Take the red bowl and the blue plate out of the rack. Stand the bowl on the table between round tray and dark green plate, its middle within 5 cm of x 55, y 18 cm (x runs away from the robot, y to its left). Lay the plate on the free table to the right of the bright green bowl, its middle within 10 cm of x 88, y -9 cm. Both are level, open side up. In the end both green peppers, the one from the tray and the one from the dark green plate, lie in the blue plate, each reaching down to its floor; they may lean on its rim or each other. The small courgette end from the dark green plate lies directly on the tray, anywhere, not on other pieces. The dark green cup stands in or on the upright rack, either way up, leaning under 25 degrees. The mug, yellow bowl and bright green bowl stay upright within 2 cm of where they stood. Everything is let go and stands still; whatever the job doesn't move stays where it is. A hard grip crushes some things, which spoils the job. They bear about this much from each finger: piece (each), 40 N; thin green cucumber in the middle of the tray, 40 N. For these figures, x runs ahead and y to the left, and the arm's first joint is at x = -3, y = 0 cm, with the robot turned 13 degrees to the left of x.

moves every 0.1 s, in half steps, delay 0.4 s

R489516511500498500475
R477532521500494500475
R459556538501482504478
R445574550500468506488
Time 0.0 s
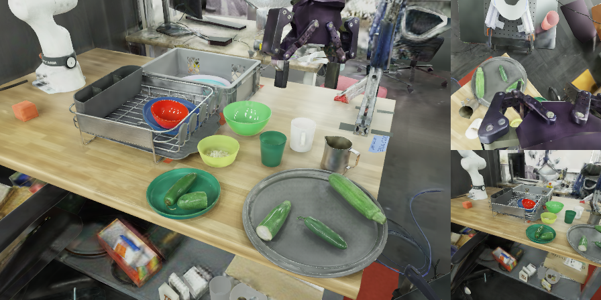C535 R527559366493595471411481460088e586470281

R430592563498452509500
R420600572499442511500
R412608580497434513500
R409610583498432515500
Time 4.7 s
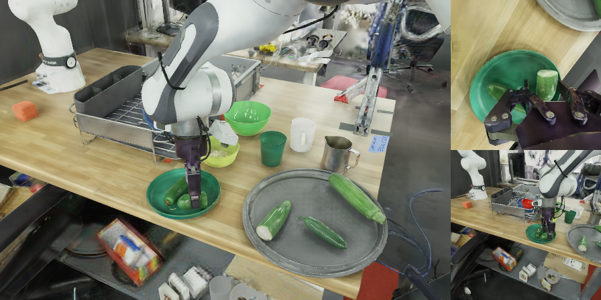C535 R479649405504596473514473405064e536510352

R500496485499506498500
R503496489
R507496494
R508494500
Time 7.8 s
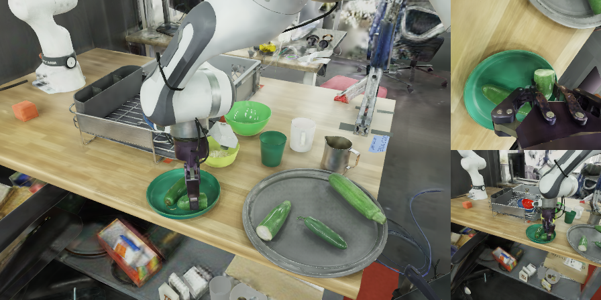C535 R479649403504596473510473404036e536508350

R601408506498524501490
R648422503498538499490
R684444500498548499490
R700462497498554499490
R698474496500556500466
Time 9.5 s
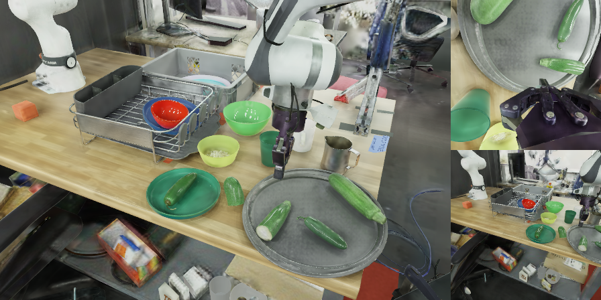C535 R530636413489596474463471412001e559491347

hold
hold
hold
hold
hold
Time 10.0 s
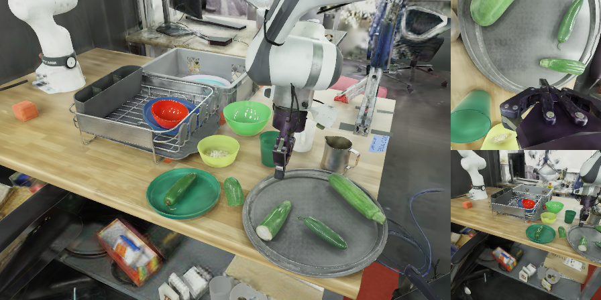C535 R531636414489596474462472412001e559491347

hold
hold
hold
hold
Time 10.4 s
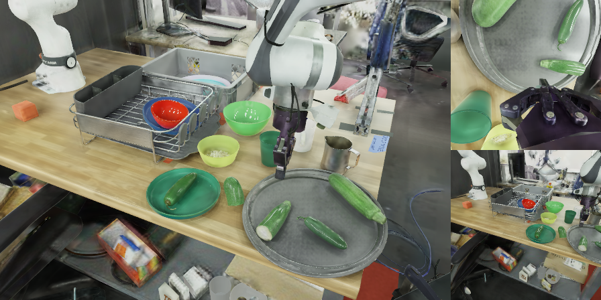C535 R531636414490596474463472412001e559491347

R479490498507502511540
R457480495514502521540
R431472490523504537540
R418464481530504550540
R425468475533504551540
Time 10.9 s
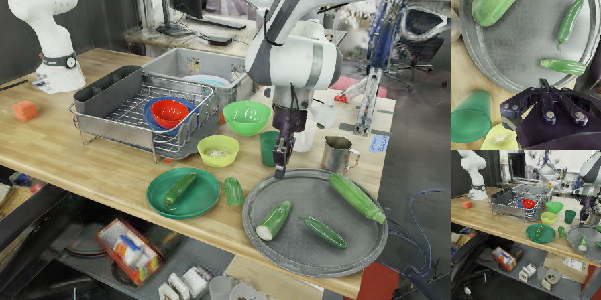C535 R530636414489596474463472411004e559490347

R438474471532502547539
R457484472523502531531
R471492477515500519523
R485496483508500508514
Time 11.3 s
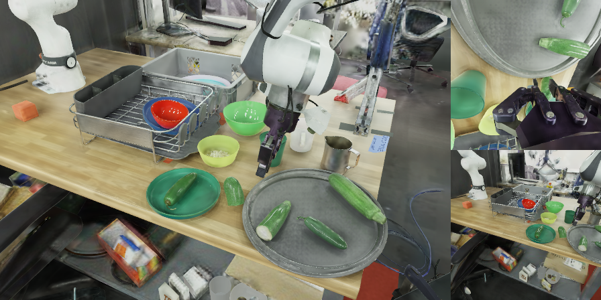C535 R516633415468594487466475409038e562489346

R494496487507498502506
R503498489
R508498490
R509498489
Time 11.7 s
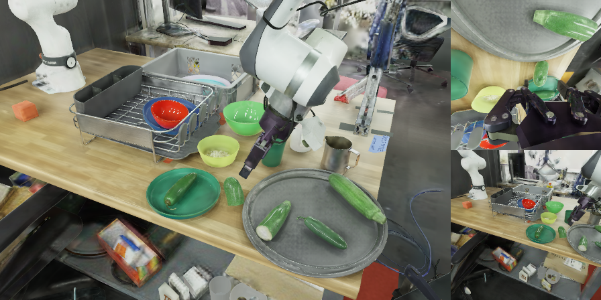C535 R509631413455589495468478408070e565487344

R509498487
R508498490
R504496493
R501496496
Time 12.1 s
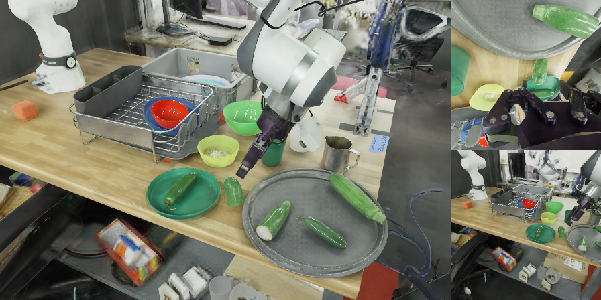C535 R509631413455589496468479407070e565487344

hold
hold
hold
hold
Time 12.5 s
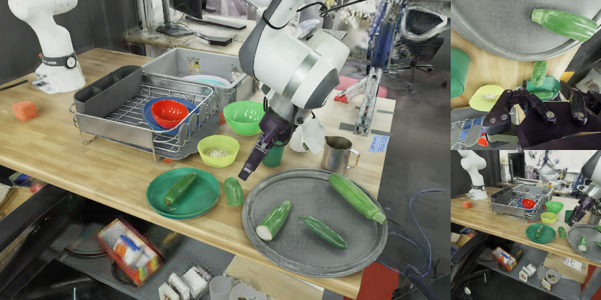C535 R510631412455589496469480407070e565486343

hold
hold
hold
R501504502
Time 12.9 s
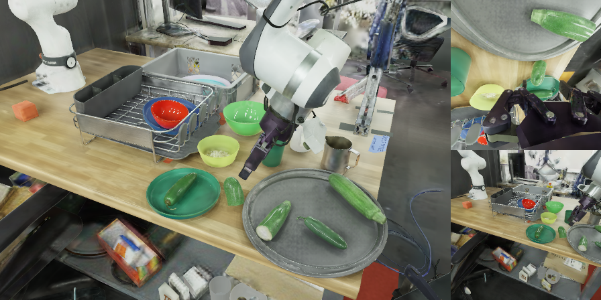C535 R510631411455589497469481407070e565486343

R502504501
R502504501
hold
hold
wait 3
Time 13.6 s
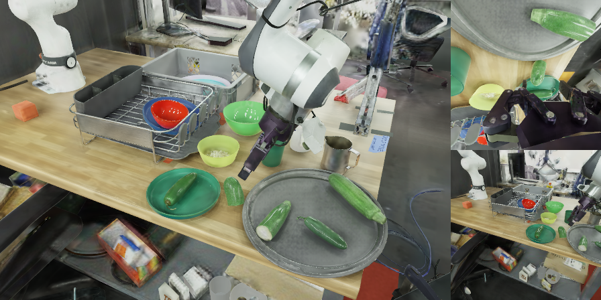C535 R510631412455589497469481407070e565486343

R489518507494504502500
R480532512488506501500
R471548514482510501500
R463560516476512502500
R460562513478510502500
R463562510480508501500
R469554508485504500500
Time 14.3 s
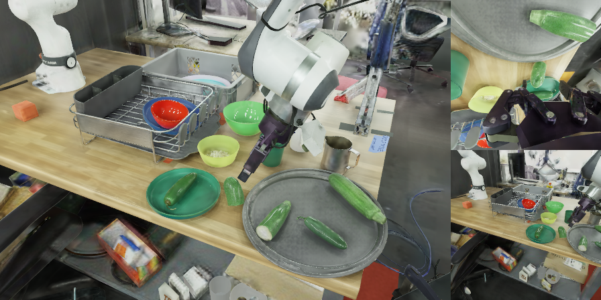C535 R509634411455589495466478409070e564488345

R472546505490502501500
R478534504494500500500
R484528500
R488518503
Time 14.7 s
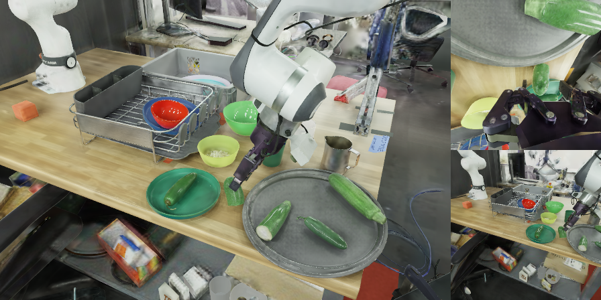C535 R504643411454588490461470413070e561494351

R491510506
R492504510
R491500513
R492500510
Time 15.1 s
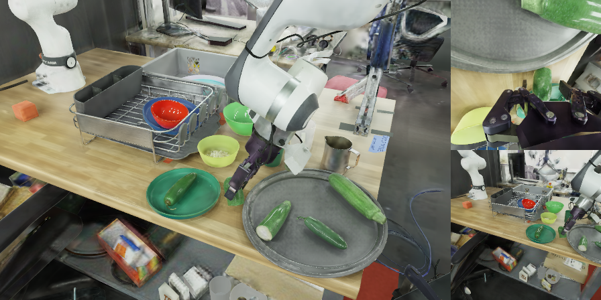C535 R502647410454588488462468413070e560497354

R495502505
R496502501
hold
hold
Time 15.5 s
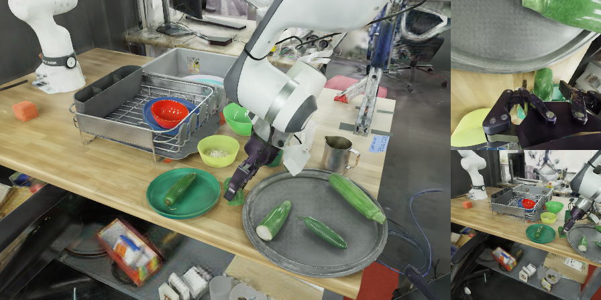C535 R502647411454588488461468413070e560498354

hold
hold
hold
hold
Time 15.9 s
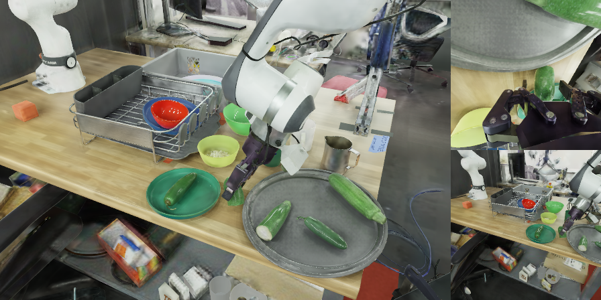C535 R501648411455588488461468413070e559499355

hold
hold
hold
hold
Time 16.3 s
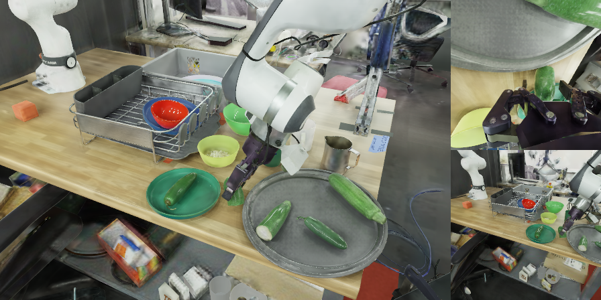C535 R501648411454588488461468414070e560499355

R501500498500500500460
R501500498500500500460
R501500498500500500460
R501500498500500500460
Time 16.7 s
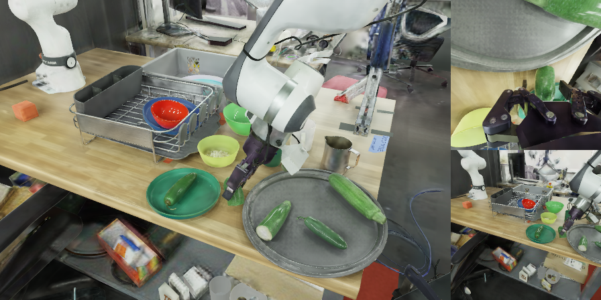C535 R501648411454588488461468414070e560499355

R501500498500500500460
R503500497500500500462
R503500497500500500464
R503500497500500500464
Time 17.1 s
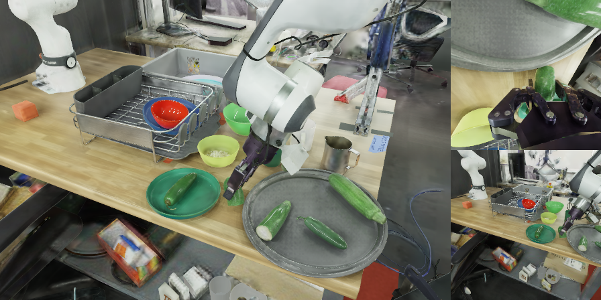C535 R501648411454588488461468414039e560499355

R496478501500500500464
R490456503
R502426508497500488490
R513400509494498477490
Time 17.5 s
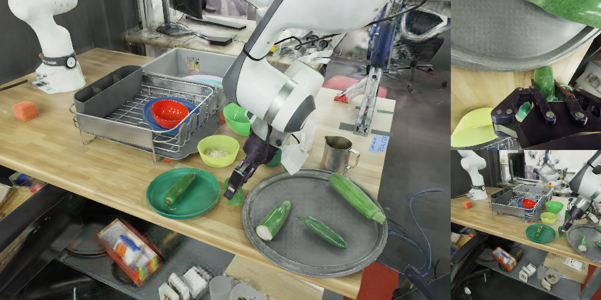C535 R501648411454588488461468414037e560498354

R549404505488498458490
R577416502485500444490
R599440498482502434490
R609462497483502430490
R615480502483502430490
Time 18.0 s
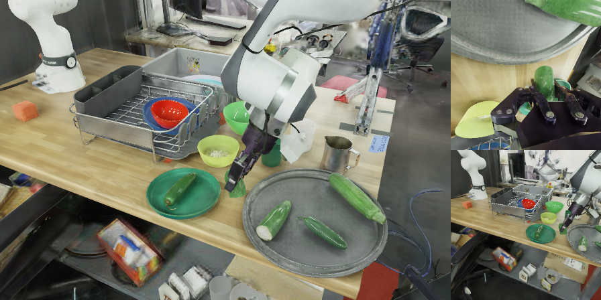C535 R504640414463592486460470414037e558495351

R616490506483502428490
R615498510483502428490
R612506515484502426490
R609518520484500426490
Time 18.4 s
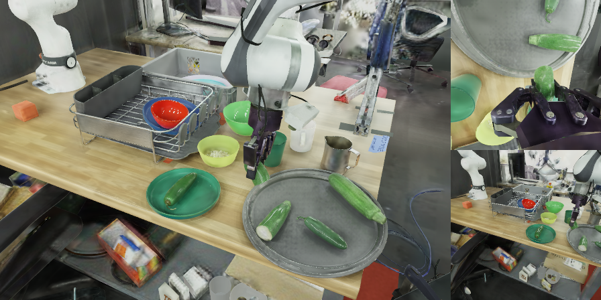C535 R520634413496597478452478415037e554490345

R607524521486500425490
R585540523490500439490
R565554524493500452490
R537556523495500468490
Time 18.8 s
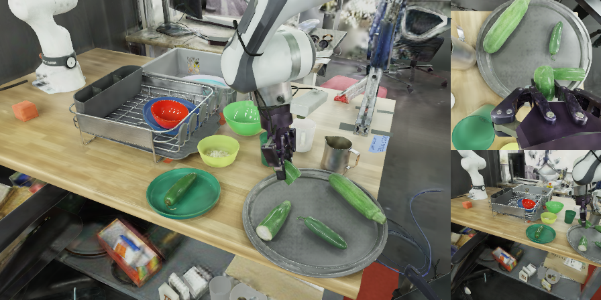C535 R539634411529590469446488417037e548495346

R518554522499500480490
R506538521500500485490
R499524521501500489490
R497508519502500493490
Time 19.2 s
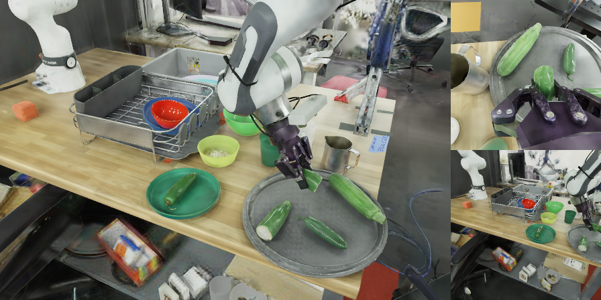C535 R550642412549579464444497417037e542505351

R496496518502500493490
R496490516503500495490
R496490516503500495490
R497492513503500495490
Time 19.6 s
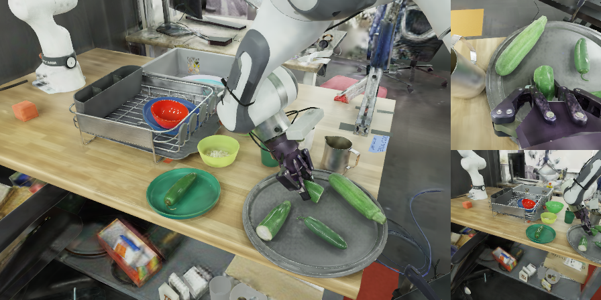C535 R551649412552577463444498417037e539511355

R497492513502500493490
R499492511502500493490
R500494506
R501496502
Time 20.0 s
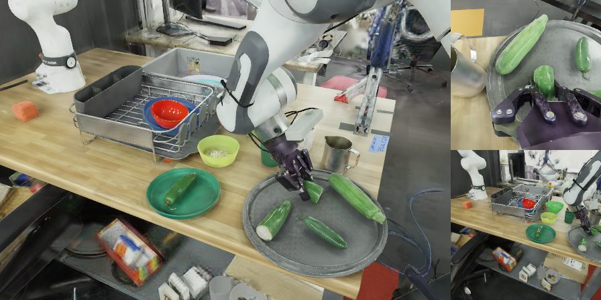C535 R551649413552577463444498417037e539512355

hold
hold
hold
hold
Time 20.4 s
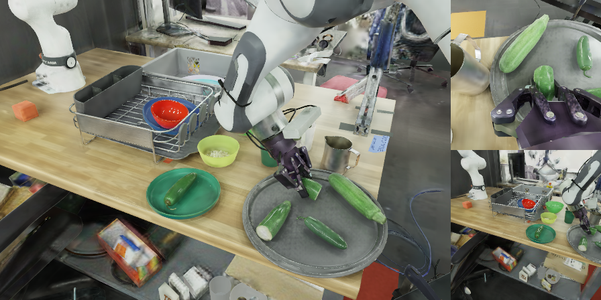C535 R551649415554577464444500417037e538513355

hold
hold
hold
R498498499499500502525
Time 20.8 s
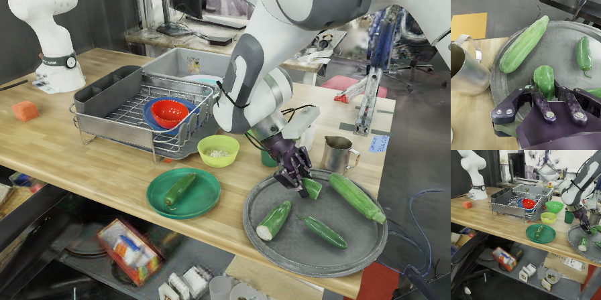C535 R551648415554576464444501417037e537513355

R498498499499500502525
R498498499499500502525
R498498499499500502517
R490488503499500502509
R482476509
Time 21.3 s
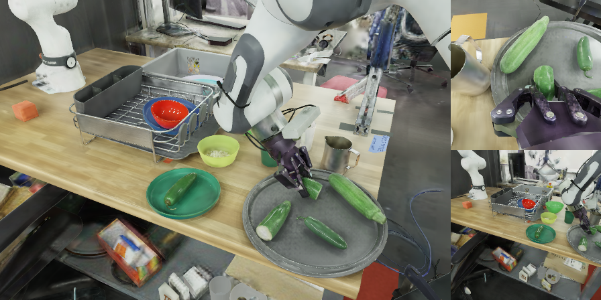C535 R551648415554576464444501417044e537513355

R466454520
R451436526
R425424535506500507500
R403418541511500511500
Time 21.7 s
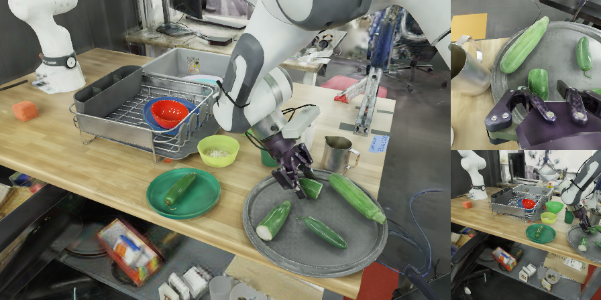C535 R551647415555576464444501417062e537513355

R374418547524504520469
R355422548534508526469
R340428545542512532473
R333436548545512537482
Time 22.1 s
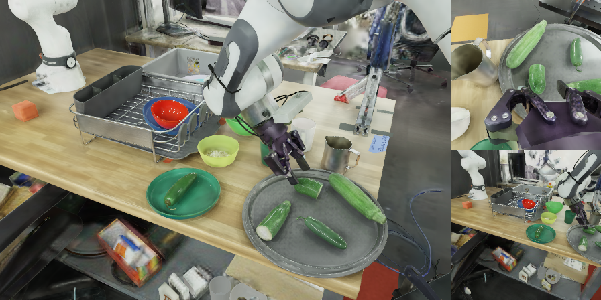C535 R543638421554577466445502417062e537511353

R330444546546512539491
R332448546546512539500
R335450547545512537500
R335450547545512537500
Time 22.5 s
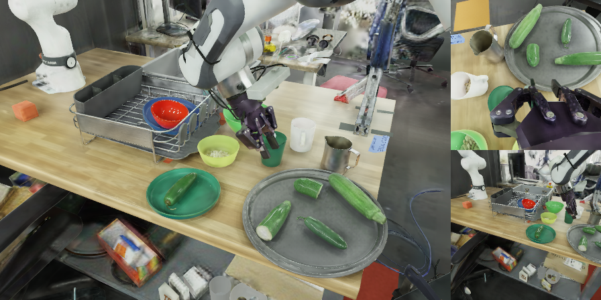C535 R521625431543588482442512419031e536505348

R333450548546512539500
R333448550546512539500
R339452550543512538500
R347456554542510534500
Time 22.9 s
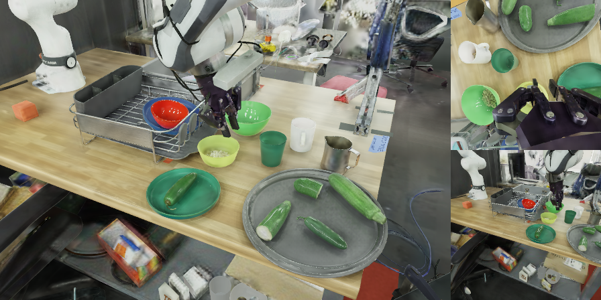C535 R496616440527596504437520425031e535501343

R362468558541510530500
R373482566540508526500
R390506569534506520500
R402524572529506515500
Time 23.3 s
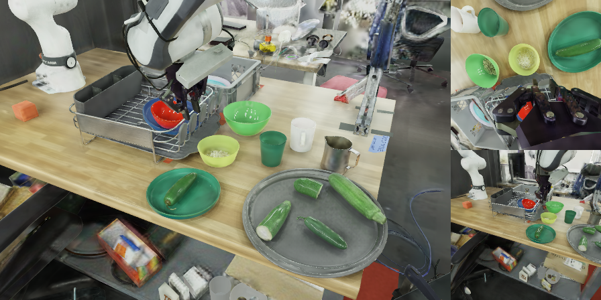C535 R471607446508596525429523434031e531501340

R426542570522504511500
R444552567517502508500
R463554556514500505500
R476550548509500504500
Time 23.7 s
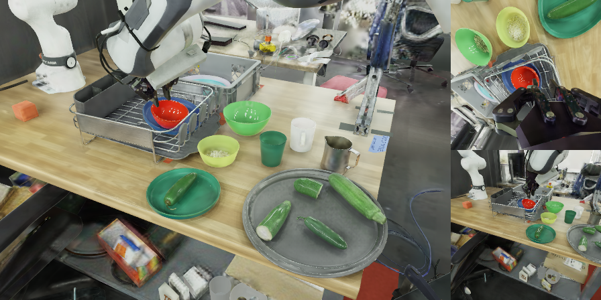C535 R454604453498592540423525441031e526506340

R483534536507500504500
R486520526505500505500
R489510520505500505500
R489506513
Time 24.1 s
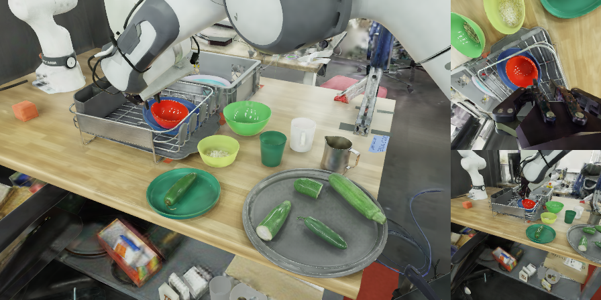C535 R449610460497589545422526443031e522515343

R491508511
R492510510
R496512507
R497510505
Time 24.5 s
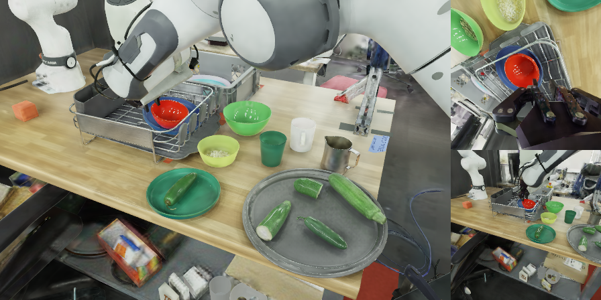C535 R448612462497589546422527443031e521519344

R499506502
hold
hold
R499496498
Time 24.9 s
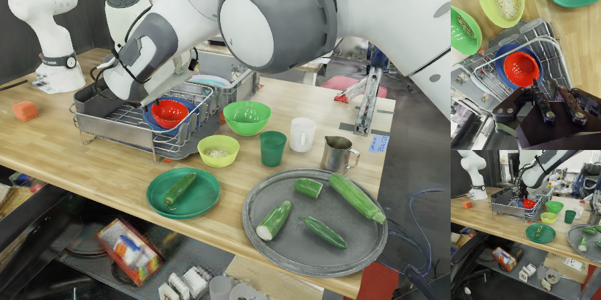C535 R447613463496588547422527443031e521520345

hold
hold
hold
hold
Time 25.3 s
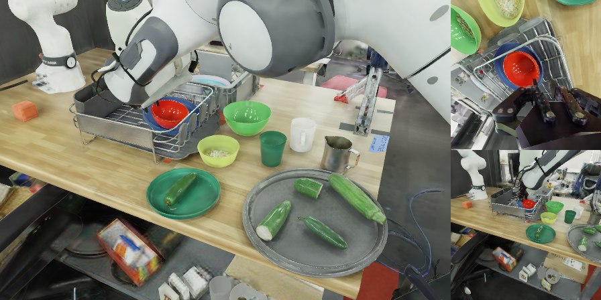C535 R447613463496588548422527443031e521521345

hold
hold
hold
hold
hold
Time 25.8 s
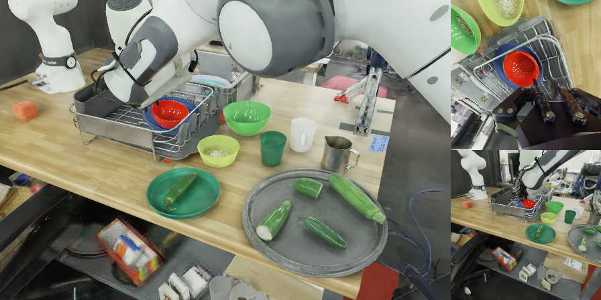C535 R447613463495588547422526444031e521521345

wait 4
R498514509498504499500
R495528520498508501500
R494544531500512500500
R490556540501514502500
R491558544502510501500
R489556542502508501500
R490546538
R489536534
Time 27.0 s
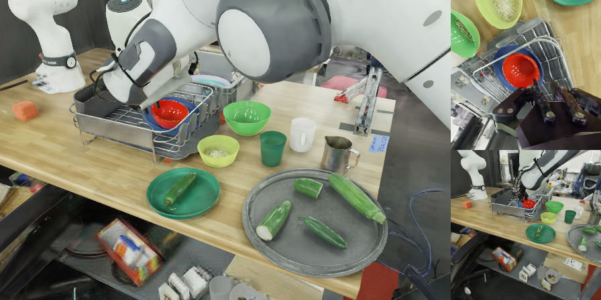C535 R447617464497589546420525446031e520525346

R488522526
R491512519
R495508512
R500508506
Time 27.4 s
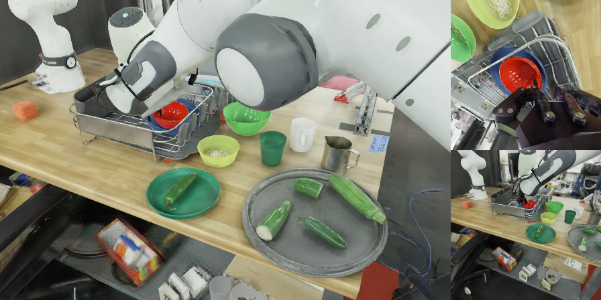C535 R447624468499589546418526448031e520532349

R501508504
R501508504
R501508504
R501508504
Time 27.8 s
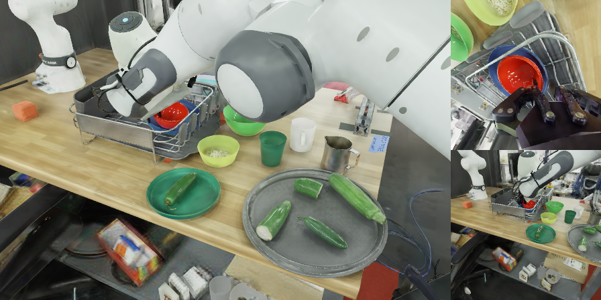C535 R447625469498588547418526448031e520536350

R501508504
R501508504
R499506504
R500502506
R498498507
R497496505
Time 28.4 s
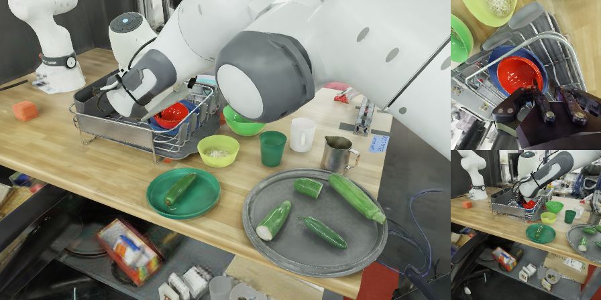C535 R447626469499588547418525449031e520536350

R497498503
hold
hold
hold
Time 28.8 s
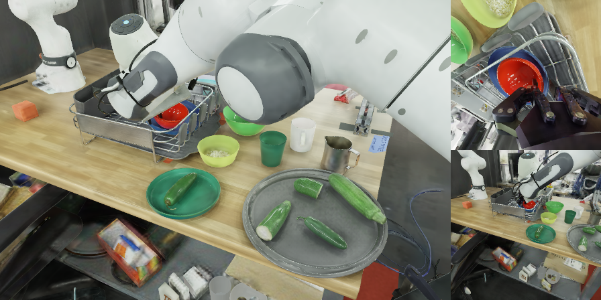C535 R447626470499588547417525450031e520537350

hold
hold
R502498499499500498470
R502498499499500498470
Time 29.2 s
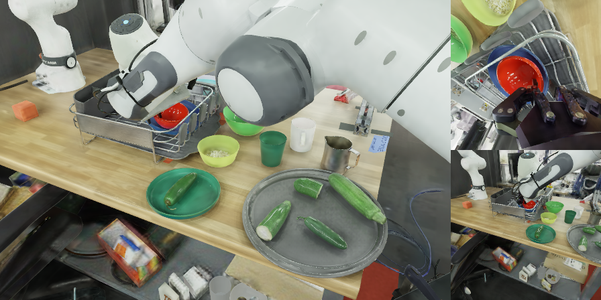C535 R447626470498588547417525450031e520537350

R502498499499500498474
R502500499500500500483
R502500499500498500492
R502500499500498500495
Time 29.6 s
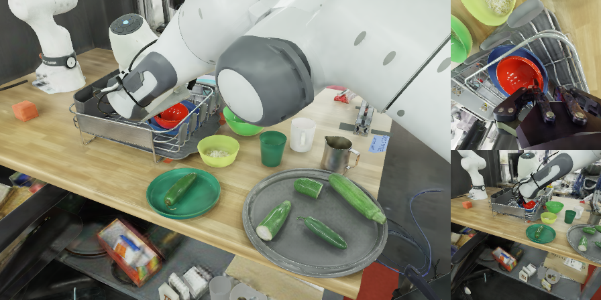C535 R447626470498588547417525450013e520537350

R502500499500498500495
R501500498500500500495
R492492502
R485486504
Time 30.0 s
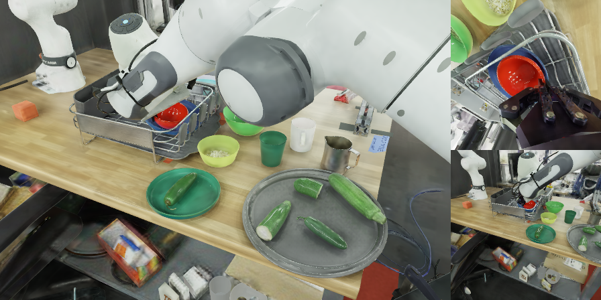C535 R447626470499588547418526450006e520537350

R481460505
R477440508
R484408502499498498495
R492386494499494498495
R524390467496488495495
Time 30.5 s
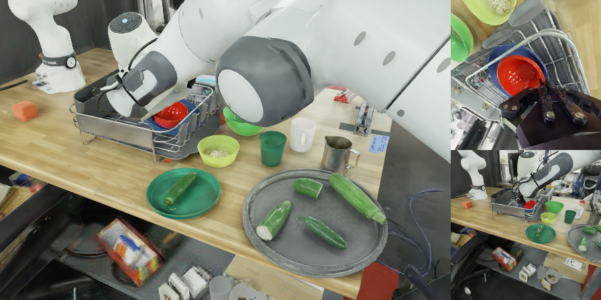C535 R446624470499588547418526450006e520537350

R539414452496488493495
R576426413493482489495
R604452380492476488495
R595474385491480490495
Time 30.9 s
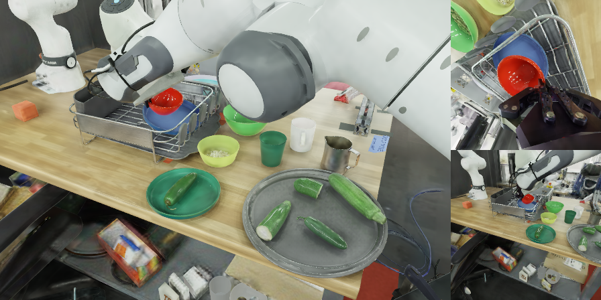C535 R443611472498587549418527449006e521532349

R634508354486480485495
R668546332485476481495
R682546322488472480495
R700550307486470479495
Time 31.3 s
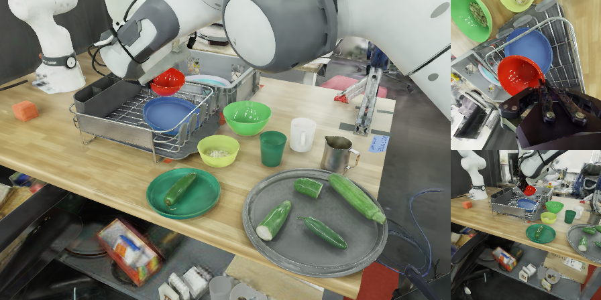C535 R448596468495586552424530443006e524515344

R713560291484470479495
R713584286482470480495
R706600289483470482495
R668614318484470486495
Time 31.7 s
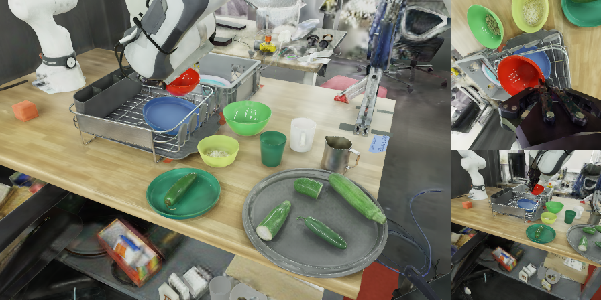C535 R464595454495586551434536434006e532497335

R625612356490472492495
R579610402495476495495
R550610439497480497495
R525606470499486498495
